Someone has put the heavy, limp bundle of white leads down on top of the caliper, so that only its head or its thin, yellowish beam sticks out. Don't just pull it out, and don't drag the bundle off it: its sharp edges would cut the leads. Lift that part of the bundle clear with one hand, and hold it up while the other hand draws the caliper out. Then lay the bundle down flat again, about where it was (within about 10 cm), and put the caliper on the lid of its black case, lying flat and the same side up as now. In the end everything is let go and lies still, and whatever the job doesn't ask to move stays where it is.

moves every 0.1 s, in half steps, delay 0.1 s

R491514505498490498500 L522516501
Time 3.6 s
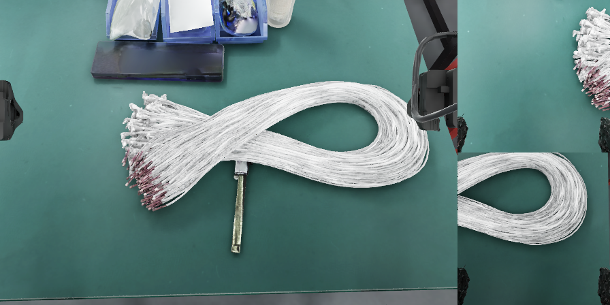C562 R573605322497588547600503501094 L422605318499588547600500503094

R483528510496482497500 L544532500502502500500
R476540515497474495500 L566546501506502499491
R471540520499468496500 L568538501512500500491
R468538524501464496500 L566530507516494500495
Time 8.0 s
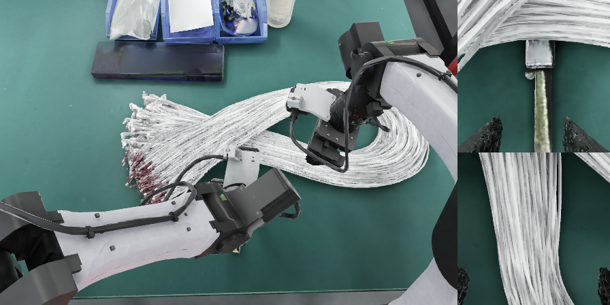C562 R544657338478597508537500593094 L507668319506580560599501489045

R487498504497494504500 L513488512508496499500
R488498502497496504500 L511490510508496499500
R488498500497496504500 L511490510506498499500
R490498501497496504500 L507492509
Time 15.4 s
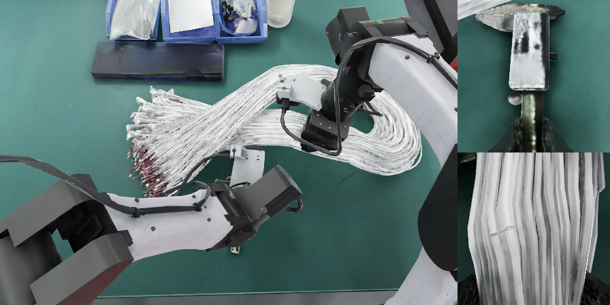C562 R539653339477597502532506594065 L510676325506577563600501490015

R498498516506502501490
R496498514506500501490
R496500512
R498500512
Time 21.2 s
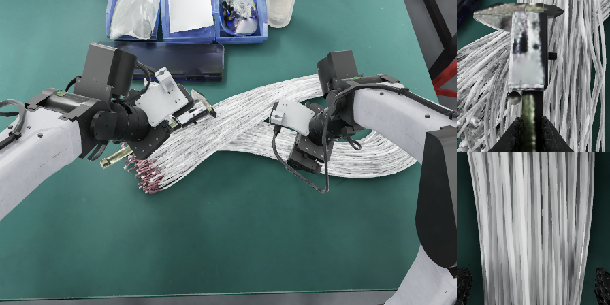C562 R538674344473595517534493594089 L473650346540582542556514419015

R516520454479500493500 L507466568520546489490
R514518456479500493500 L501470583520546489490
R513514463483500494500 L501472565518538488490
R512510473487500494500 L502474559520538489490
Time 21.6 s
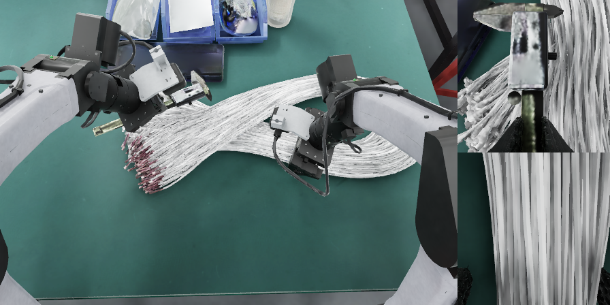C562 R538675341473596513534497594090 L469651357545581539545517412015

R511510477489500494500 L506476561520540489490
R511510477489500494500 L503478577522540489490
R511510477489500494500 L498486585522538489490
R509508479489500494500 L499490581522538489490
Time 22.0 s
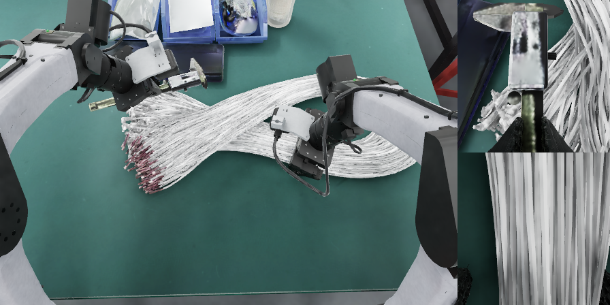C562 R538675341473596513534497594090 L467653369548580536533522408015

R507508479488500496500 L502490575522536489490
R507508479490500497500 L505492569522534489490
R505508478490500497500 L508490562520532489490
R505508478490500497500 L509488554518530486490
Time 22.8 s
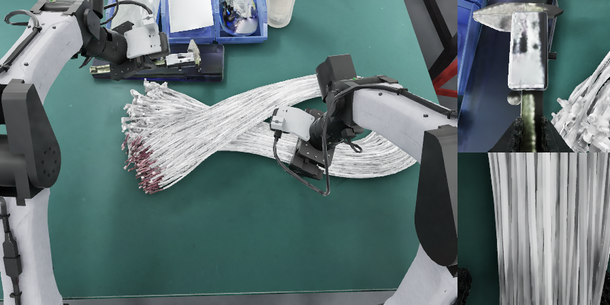C562 R538675341474596512533497594090 L463659388553578534515531406015

R502506482492500499500 L513480520510518485490
R502506482492502499500 L512480518510516485490
R502506482492502499500 L510482516510514485490
R502506482492500499500 L510482516510514485490
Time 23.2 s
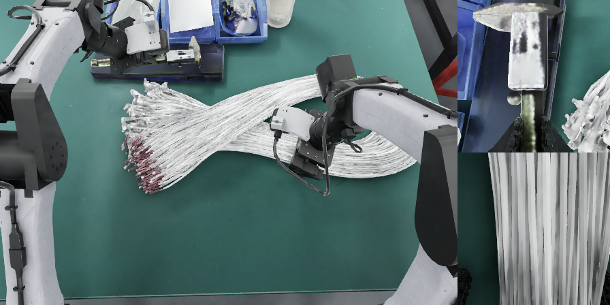C562 R538675341474596512533497594090 L463660391554578533512532406015

R504506482492502499500 L512480518510514483490
R502506482492502499500 L512476514510514483490
R502506482492500499500 L513476506508512483490
R502506482492500499500 L514474502508512483490
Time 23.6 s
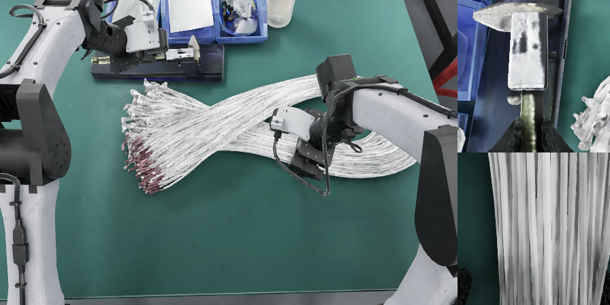C562 R538675341474596512533497594090 L462660393554577533510533406015

R502506482492502499500 L516472504508510483490
R502506482492500499500 L516472504508510485490
R502506482492500499500 L516474504508510485490
R504506482492502499500 L514476504508508485490
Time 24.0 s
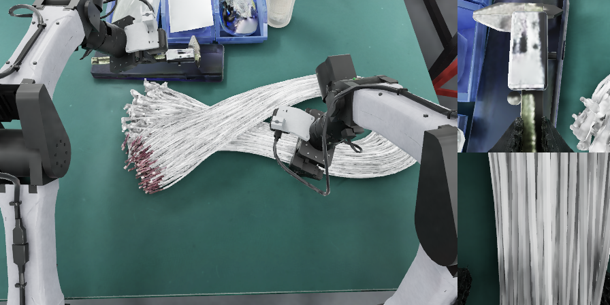C562 R538675341474596512533497594090 L463659393556576533509534406015

R502506482492500499500 L512482502506508487490
R502506482492500499500 L512488502503506490490
R502506482492500499500 L510490503505504495490
R502506482492500499500 L507494505
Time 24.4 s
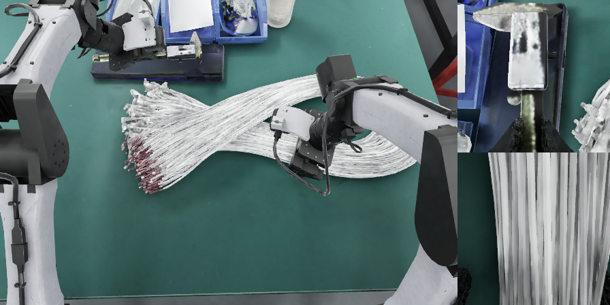C562 R538675341474596512533497594090 L464657393561573532508535407015

R502506482492500499500 L503498505
R502506482492500499500 L501498504
R502506482492500499500 L501500504
R502506482492500499500
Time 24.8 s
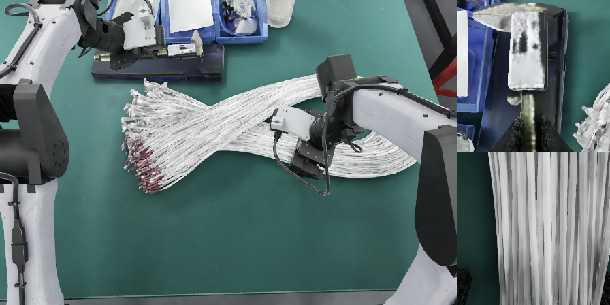C562 R538675341474596512533497594090 L464657393561572533508535407015

R502506482492500499500
R502506482492500499500
R502506482492500499500
R502506482492500499500 L501504496
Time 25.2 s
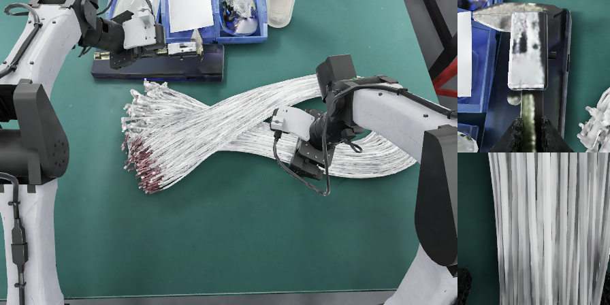C562 R538675341474596512533497594090 L464657394561572534508536407015

R502506482492500499500 L501504496
R502506482492500499500 L501504496
R502506482492500499500
R502506482492500499500
R502506482492500499500
R502506482492500499500 L498496500
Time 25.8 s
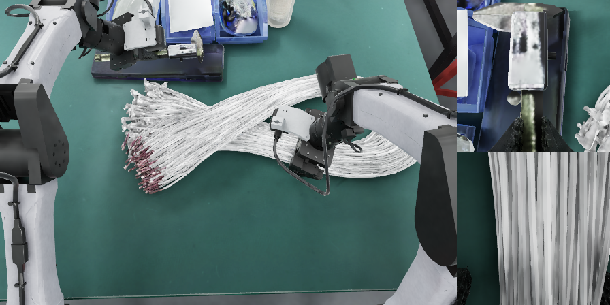C562 R538675341474596512533497594090 L464658393561572533508536407015

R502506482492500499500 L498496502
R502506482492500499500 L498496502
R505502497492500499500 L503512508498500500490
R506496513492500499500 L506530517496500499490
R506472515492500499500 L509544523494500499490
R503444519 L509558523490500501490
R502414518 L509554511488500500490
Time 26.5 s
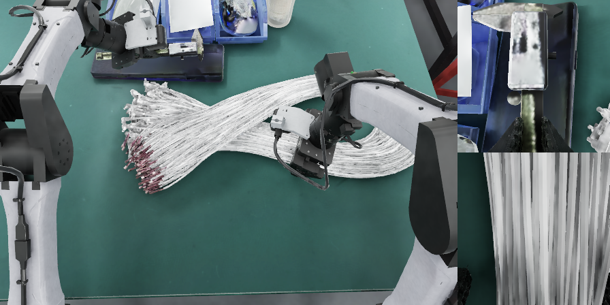C562 R540676341477597505533503594091 L464661397561571534508537407015

R500388518507500505500 L508542503490500501490
R493388521511500508500 L509528493490500501490
R497378520517504510500 L508520497492500499490
R505366525525508511500 L508524499494500499490
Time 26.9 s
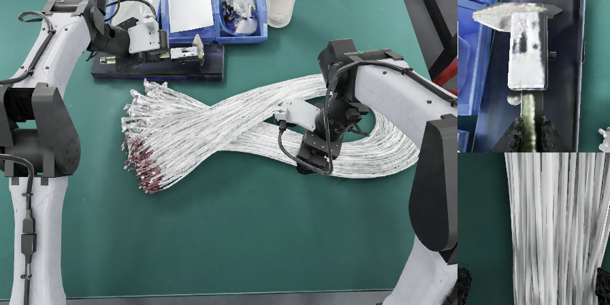C562 R542668337480598496534511593091 L464666398561572533508535407015

R508360529531510512500 L508526499492500499490
R513358540536514515500 L508524497492500499490
R512366556544514516500 L508520497494500499490
R512378562548514517500 L507516495494500499490
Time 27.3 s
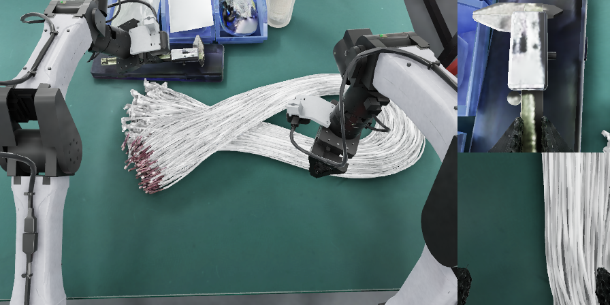C562 R547657331480598490541517590091 L464667399561572532508535407015

R505388565548512517500 L507512495494500499490
R499396568550508515500 L507512495494500499490
R492408576550506515500 L507512495
R490412575552504515500 L507510495
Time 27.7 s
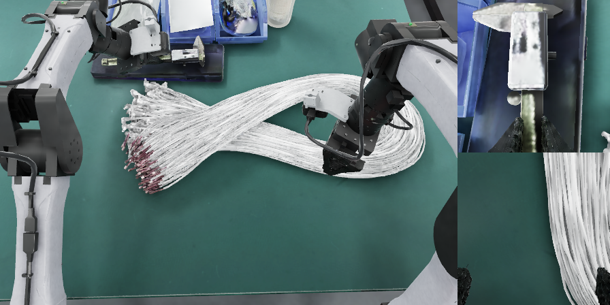C562 R550651328480597490546518587091 L465668399561572532508534406015

R489412577552504515500 L505506497
R491410580554504516500
R491408580554504516500
R491410580554504516500
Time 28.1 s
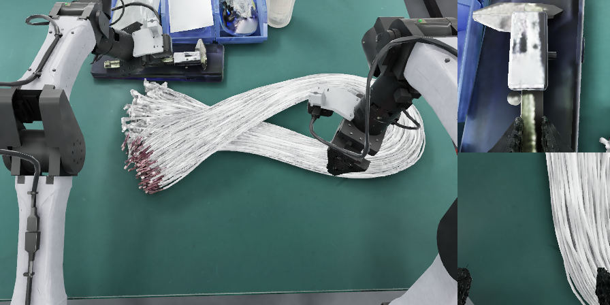C562 R552649327479597490548519586091 L465669398561573531508533406015

R491410580555504514500
R491414580555504514500
R489418579555502514500
R487422581555500514500
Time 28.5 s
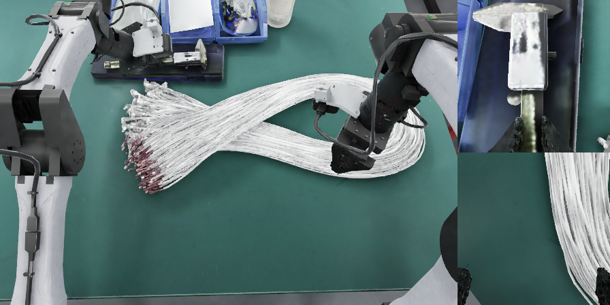C562 R553647327479597491550519585091 L465669398561573530508532406015

R485426583555500514500
R484426585557500514500
R484428585557500514500
R484428585557500512500
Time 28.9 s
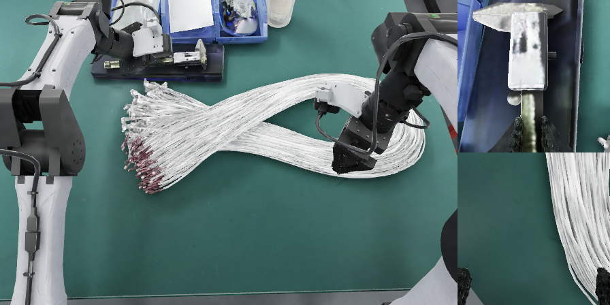C562 R552646327478597492550519585091 L465669398561573530508532406015

R487434583553500511500
R490454575545498508500
R493478566534498505500
R499496554524498501500
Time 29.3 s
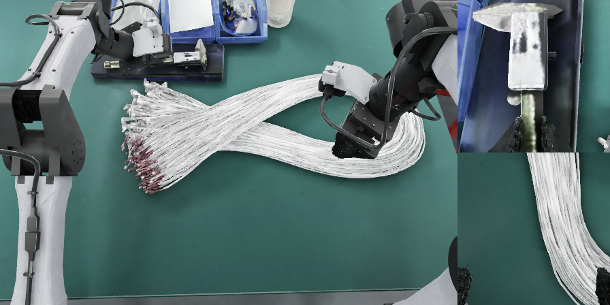C562 R551637331473596506550509586091 L465669398561573530508532406015

R500500546520500499500
R501502538516500498500
R502502531512500500500
R501504520508498499500
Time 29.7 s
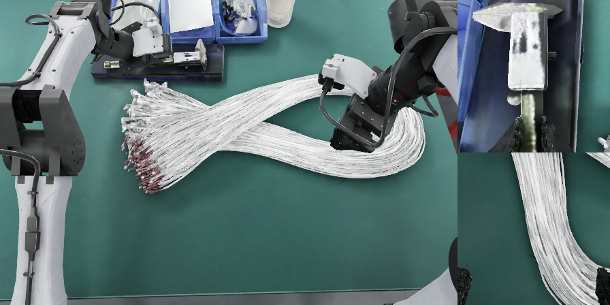C562 R551637336472595512550503587091 L465669398561573530508532406015

R501504510
R501506504
R502506500
R501506496
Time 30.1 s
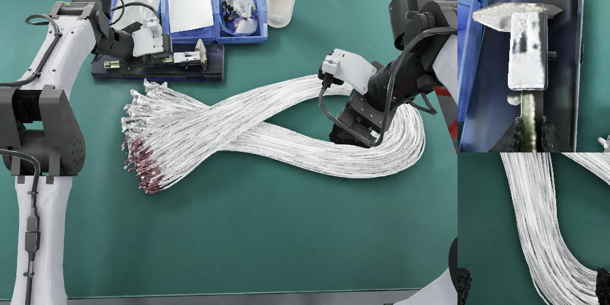C562 R551637337472595515550501587091 L465669398561573530508532406015

R501506496
R501506496
R501506496
R501506496
R501506496
R501506496
R501506496
R501506496 L500502500500500500504
R500504498
L500504500500500500514
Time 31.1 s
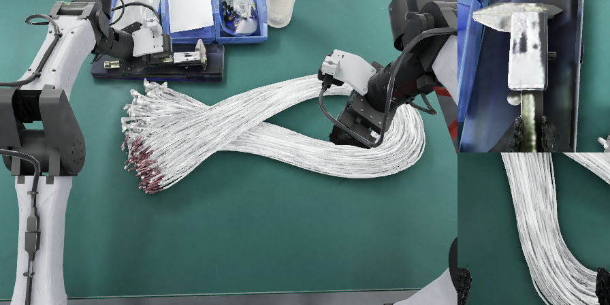C562 R551637337472595515549501587091 L465669398561573530508532406015

hold
L500504500500500500496
L498504500500500500489
L498504500500500502495
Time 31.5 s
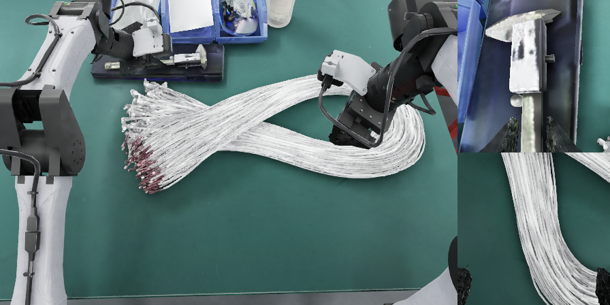C562 R551637337472595514549501587091 L466669398562573530508532406017

L498504500
L500504500
L498504500
L498504500500500502508
L498504500500500502508
L498504500500500502505
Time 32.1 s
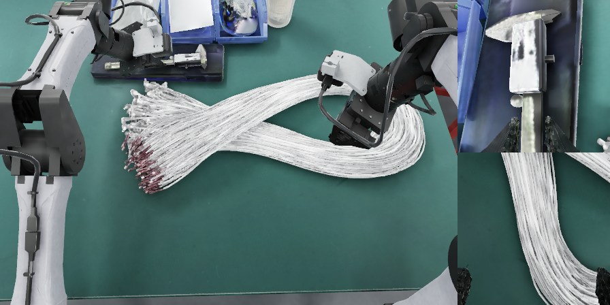C562 R551637337472595514549501587091 L466669398562573530508532406024

L498504500
L496504499
L498504500
L493484493
L490462486
L477438475500500502509
L469410463500500500509
L449374448502500500515
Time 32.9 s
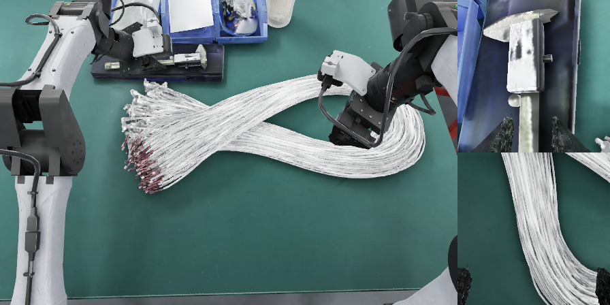C562 R551637337472595514549501587091 L465668397562573529507531405034

L432348436504498501511
L445374446504500499516
L448382436500502498511
L453394429496504497505
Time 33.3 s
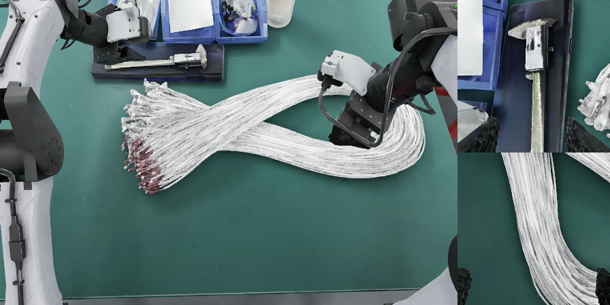C562 R551637337472595514549501587091 L455650393560573534509536407055

L460402426492504497505
L461392434499504496505
L479402449503504494500
L494422459503504494500
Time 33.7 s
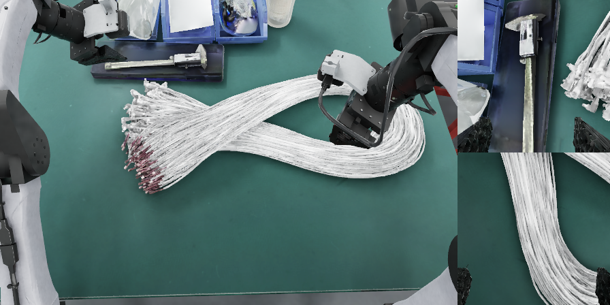C562 R551637337473595514549501587091 L448643387559574531509533406059

L505442466501504494500
L506452473501504494500
L506454475503504494500
L505456476503504494500
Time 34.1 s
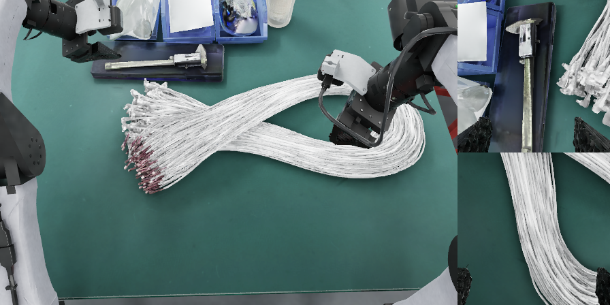C562 R551637337473595514549501587091 L448640385560574530508532406059

L503460480
L502470486
L499486492
hold
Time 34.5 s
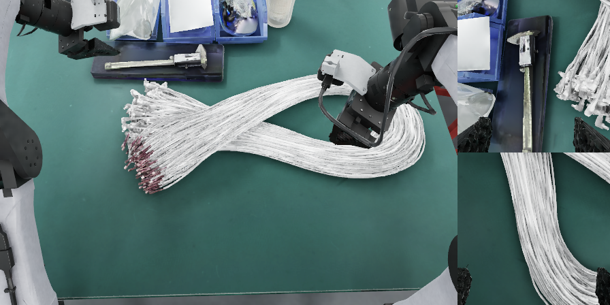C562 R551637337473595514549501587091 L449635382562572531507533406059

L498504502
L498504502
L500504502
L500504502
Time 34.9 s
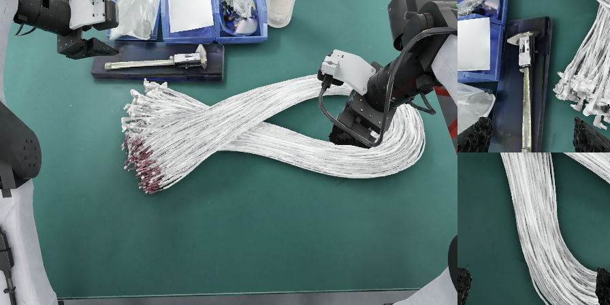C562 R551637337473595514549501587091 L449635382562572531508533406059

L500504502
L500504502
L500504502
L500504502
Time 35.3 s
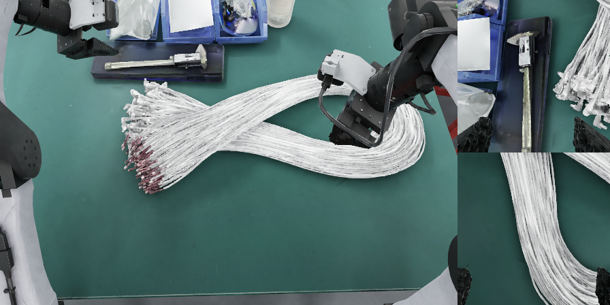C562 R551637337473595514549501587091 L449635382562572531508533406059

L500504502
hold
L500504502
L500504502
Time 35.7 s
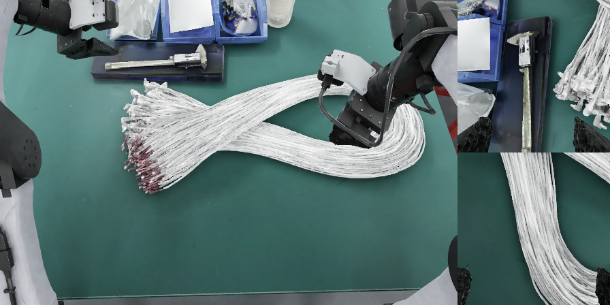C562 R551637337473595514549501587091 L449635382562572531508533406059

hold
L500504502
hold
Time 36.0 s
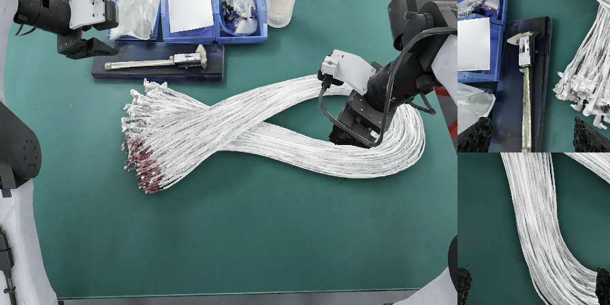C562 R551637337473595514549501587091 L449635382562572531508533406059

done
